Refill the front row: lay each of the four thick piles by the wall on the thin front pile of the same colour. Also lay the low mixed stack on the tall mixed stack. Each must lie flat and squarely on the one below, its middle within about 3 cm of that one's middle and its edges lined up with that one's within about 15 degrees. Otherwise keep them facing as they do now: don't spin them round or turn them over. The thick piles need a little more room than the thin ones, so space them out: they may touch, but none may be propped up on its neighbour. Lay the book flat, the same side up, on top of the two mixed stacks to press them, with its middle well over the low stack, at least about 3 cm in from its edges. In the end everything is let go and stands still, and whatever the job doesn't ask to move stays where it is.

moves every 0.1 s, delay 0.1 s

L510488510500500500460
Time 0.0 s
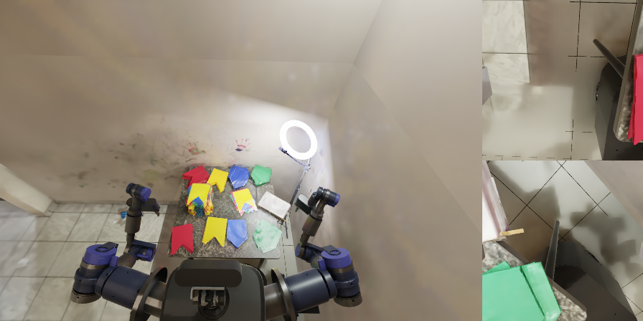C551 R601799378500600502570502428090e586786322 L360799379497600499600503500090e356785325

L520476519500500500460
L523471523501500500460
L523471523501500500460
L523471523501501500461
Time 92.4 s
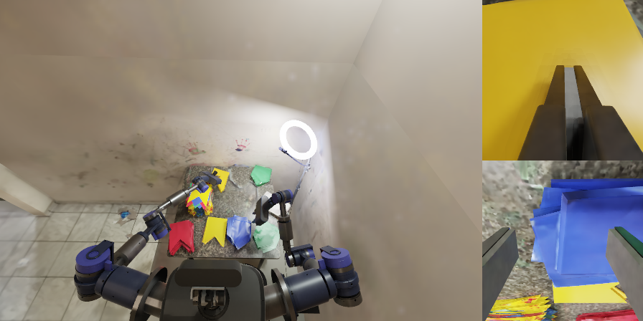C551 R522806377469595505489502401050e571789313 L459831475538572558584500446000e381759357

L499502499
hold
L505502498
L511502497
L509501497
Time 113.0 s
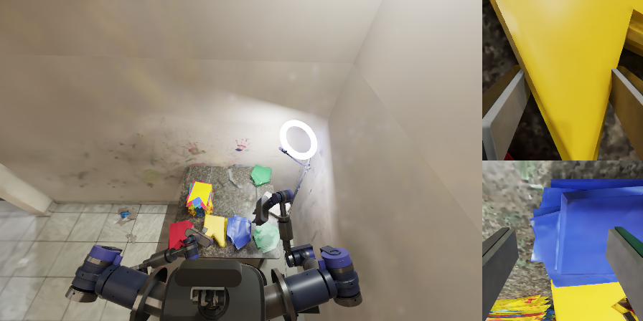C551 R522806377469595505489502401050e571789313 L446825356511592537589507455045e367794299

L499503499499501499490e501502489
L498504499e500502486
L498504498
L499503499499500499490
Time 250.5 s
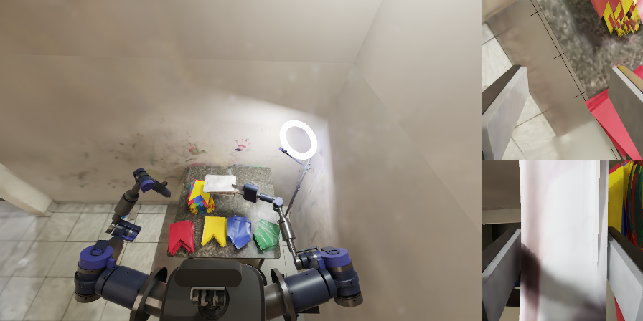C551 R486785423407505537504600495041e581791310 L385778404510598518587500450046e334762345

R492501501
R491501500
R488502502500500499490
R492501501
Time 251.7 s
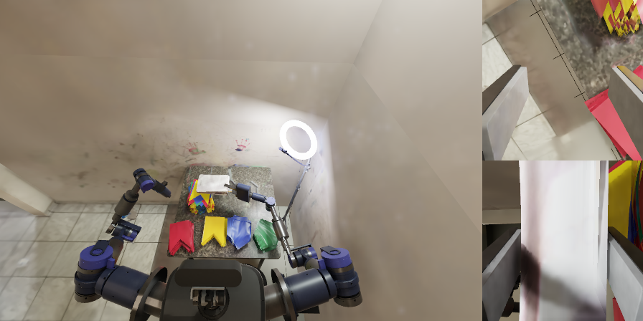C551 R475787424407507537506600496041e574790313 L385778404510598518587500450046e334762345

R492501501e490498500
R491501500501500499490e489498500
R488501501
R492501501
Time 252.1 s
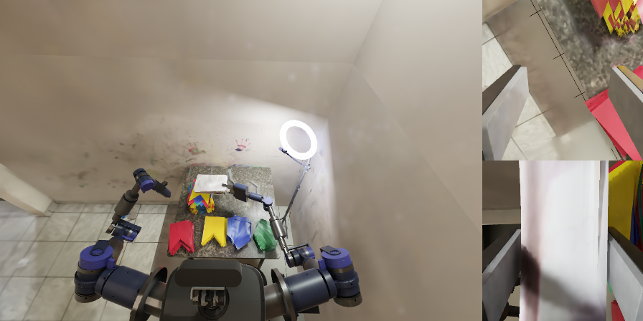C551 R470788425407508537507600497041e571789313 L385778404510598518587500450046e334762345

R491501501
R488502502501500499490
R492501501
R491501501
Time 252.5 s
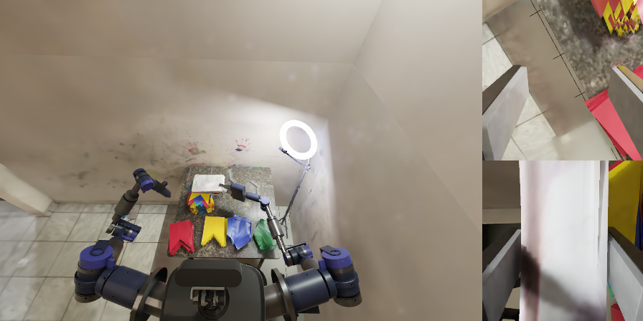C551 R466788426407508537508600498041e568788314 L385778404510598518587500450046e334762345

R487502502
R492501501
R492501500500500499490
R488503501
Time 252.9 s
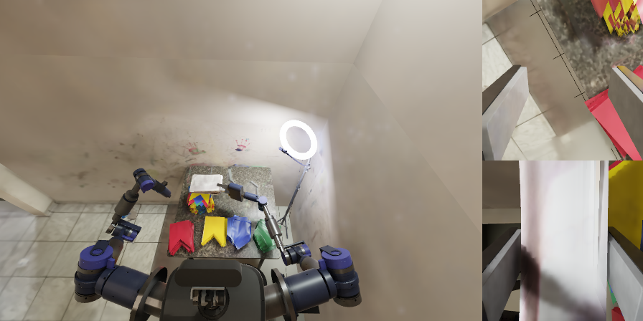C551 R463789426407509537509600498041e566787315 L385778404510598518587500450046e334762345

R492501501
R492502501501500499490
R489505502
R492503501
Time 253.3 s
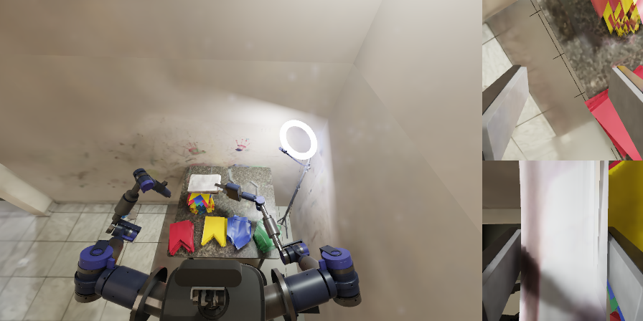C551 R459790427408510537510599499041e564786316 L385778404510598518587500450046e334762345

R493503500
R492505501
R493505500
R494505500
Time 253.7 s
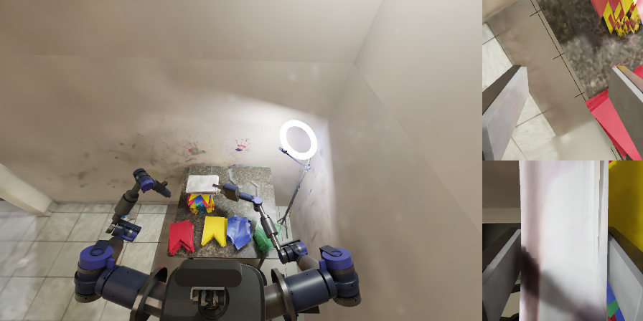C551 R455792427408510537510599499041e561785317 L385778404510598518587500450046e334762345

R495506501500500499490
R495506501e503500504
R496505500e503500503
R498505500
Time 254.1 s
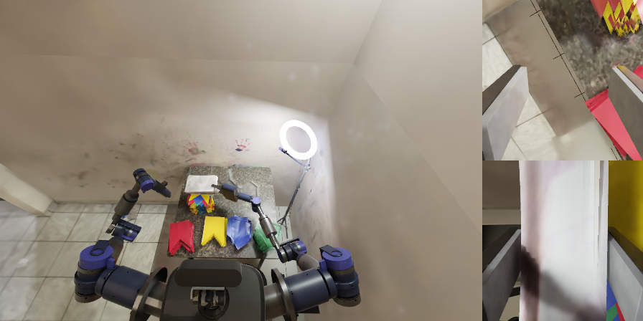C551 R453795427408510537511599499041e561784318 L385778404510598518587500450046e334762345

R498505501
R498504501
R498503500
R499503500
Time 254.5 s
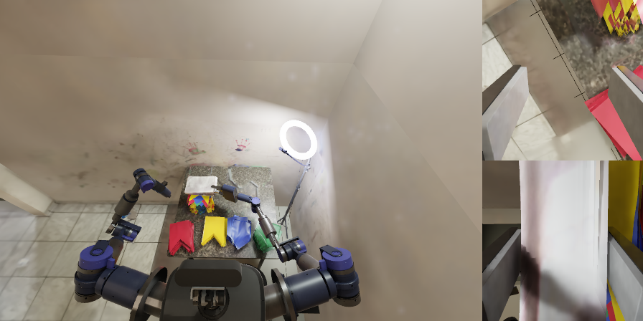C551 R452797428408511537511599499041e560784319 L385778404510598518587500450046e334762345

R499504500
R499503500
R499502500
R499502500
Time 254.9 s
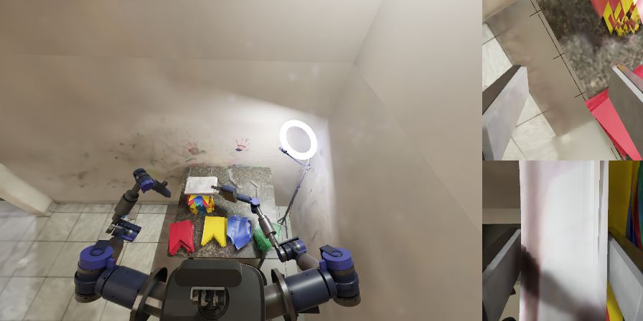C551 R452798428408511537511599499041e560784319 L385778404510598518587500450046e334762345

R499502499e505501502
R500502500e506502502
R500503500
R500502500
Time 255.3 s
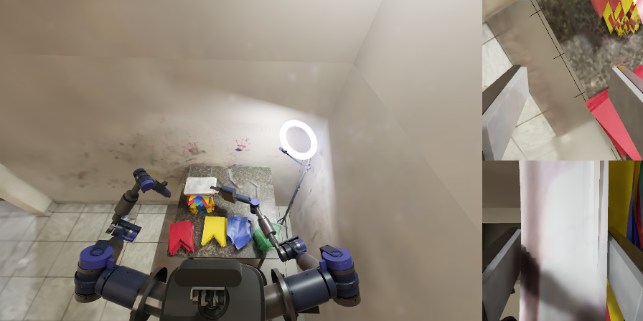C551 R451799427408510537511599499041e561784319 L385778404510598518587500450046e334762345

R500502500
R500502500
R499503500
R499503500
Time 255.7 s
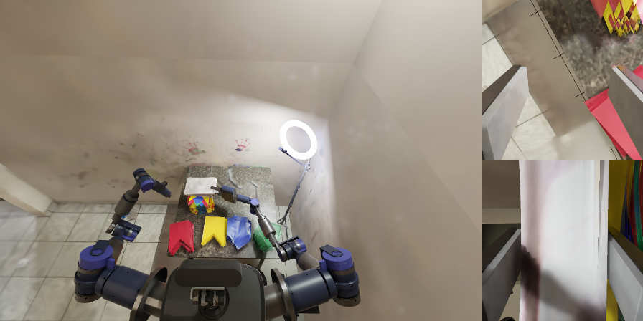C551 R451800427408510537511599499041e561784319 L385778404510598518587500450046e334762345

R500502499
R500502500
hold
hold
